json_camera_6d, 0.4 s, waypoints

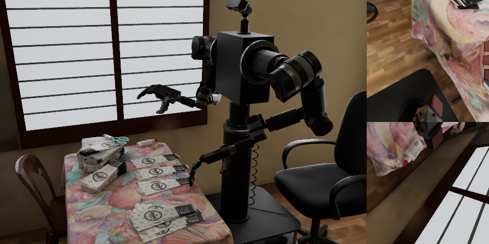R -179 -87 2334, -87 47 -18, -35 -32 88, 117, tips -37 84 168, 68 210 227, 65 238 202, 65 258 170. L 178 287 1885, -21 45 87, 63 -62 47, 117, tips -32 -92 164, 55 -216 210, 50 -244 186, 47 -261 153. Camera 957, 0 -94 -34
{"right": {"position": [-0.179, -0.087, 2.334], "rotation": [-0.354, -0.826, -0.437, -0.349, -0.317, 0.882], "gripper": 0.117, "thumb": [-0.037, 0.084, 0.168], "index": [0.068, 0.210, 0.227], "middle": [0.065, 0.238, 0.202], "ring": [0.065, 0.258, 0.170]}, "left": {"position": [0.178, 0.287, 1.885], "rotation": [-0.747, -0.647, 0.154, 0.631, -0.616, 0.472], "gripper": 0.117, "thumb": [-0.032, -0.092, 0.164], "index": [0.055, -0.216, 0.210], "middle": [0.050, -0.244, 0.186], "ring": [0.047, -0.261, 0.153]}}

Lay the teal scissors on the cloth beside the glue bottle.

{"right": {"position": [-0.179, -0.087, 2.334], "rotation": [-0.355, -0.826, -0.438, -0.349, -0.317, 0.882], "gripper": 0.117, "thumb": [-0.037, 0.085, 0.167], "index": [0.068, 0.210, 0.227], "middle": [0.065, 0.238, 0.202], "ring": [0.065, 0.257, 0.170]}, "left": {"position": [0.179, 0.266, 1.874], "rotation": [-0.747, -0.647, 0.154, 0.630, -0.616, 0.473], "gripper": 0.117, "thumb": [-0.033, -0.092, 0.163], "index": [0.054, -0.217, 0.211], "middle": [0.049, -0.244, 0.186], "ring": [0.046, -0.261, 0.153]}}
